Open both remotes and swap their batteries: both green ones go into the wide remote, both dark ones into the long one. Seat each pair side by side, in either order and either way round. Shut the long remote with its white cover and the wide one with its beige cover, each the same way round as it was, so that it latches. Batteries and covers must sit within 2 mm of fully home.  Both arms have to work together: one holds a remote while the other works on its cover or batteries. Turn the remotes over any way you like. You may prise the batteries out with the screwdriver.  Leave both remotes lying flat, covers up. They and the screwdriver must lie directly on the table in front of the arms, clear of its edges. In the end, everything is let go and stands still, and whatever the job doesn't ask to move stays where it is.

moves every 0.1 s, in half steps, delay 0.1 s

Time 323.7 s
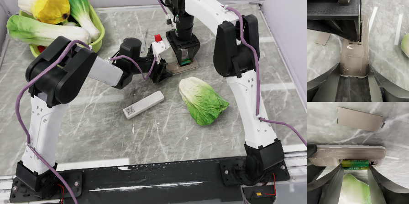C561 R527672390501600497594500534043 L513670380589529535538496408049

R502504496498500500500
R504506496
R504508494496500500490
R504508494
R504508494496500500504
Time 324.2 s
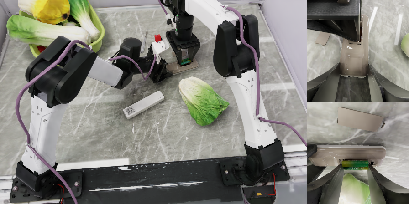C561 R527672390501600497594500534043 L513670380589529535538496408049

R504508496
R504508496
R504508496
R502506496498500500490
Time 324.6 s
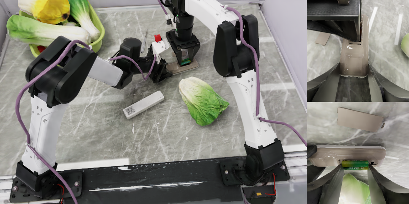C561 R528672390501600497594500534043 L513670380589529535538496408049

R502504496498500500514
R500502496498500500510
R500504496498500500508
R500502496
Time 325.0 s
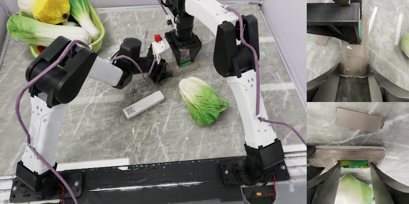C561 R528673390501600497594500534054 L513670380589529535538496408049

R500504496
R500502496
R500492496500500500500
R502480498504500502500
R502470500506500502500
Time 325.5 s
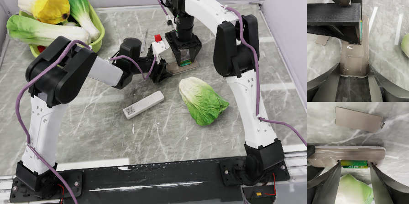C561 R528673390501600496594500534053 L513670380589529535538496408049

R502456502508502504500
R500446504512502507500
R500436506514502507500
R500436506514500507500
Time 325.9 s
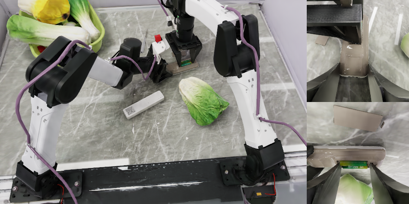C561 R529673389502600496594500533053 L513670380589529535538496408049

R495442510514500507500 L500502500
R493452512512500507500 L500504500
R491460514510500505500 L500506500
R491464516512500505500 L500508500
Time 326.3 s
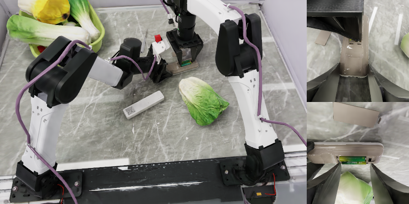C561 R529671390501600497594500533053 L513670380589529535538496408049

R491468516510500505500 L500508500
R491480514508500504500 L500508498
R491486514506500504460 L498508498
R491490514506500502460 L498508498
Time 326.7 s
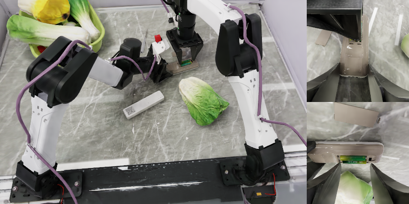C561 R529670390501600498594500533048 L513670380589528535538497408049

R491490514506500502460 L498508498
R493490512504500502485 L498508498
R493490510504500502492 L498508498
R493488510 L498508498
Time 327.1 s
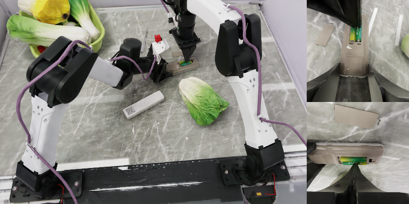C561 R529671391501600498594500533000 L513670380589528536538497408049

R494486508 L498508496
R494486508 L498508496
R494488508 L498508498
R496492504 L498508498
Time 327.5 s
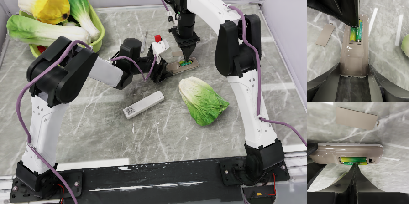C561 R528670392500600500594500533000 L513670380589528536538497408049

L498506498
L498506496
L498506498
L498506498
